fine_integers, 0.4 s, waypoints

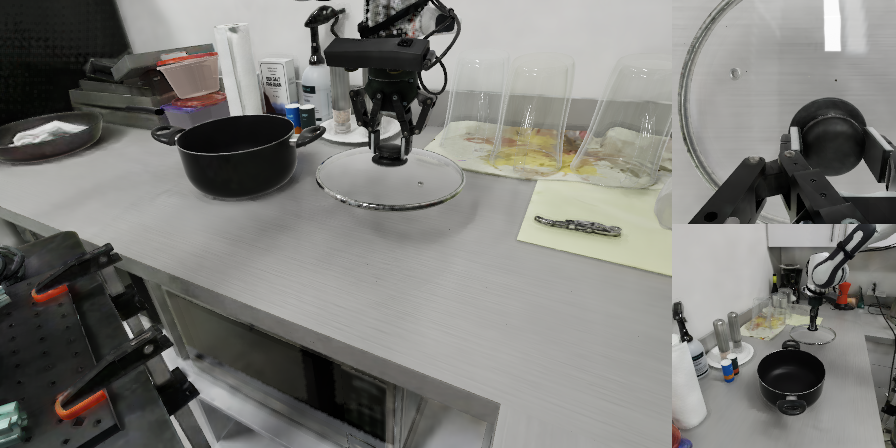R 627 -51 120, -3 1 -100, -34 94 2, 47. Camera 188 -449 356, 52 66 -54, 76 -65 -6
62682,-5149,11961,5431,-30680,-251,4670

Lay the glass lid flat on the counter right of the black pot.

64378,-5276,7964,5595,-30899,219,677
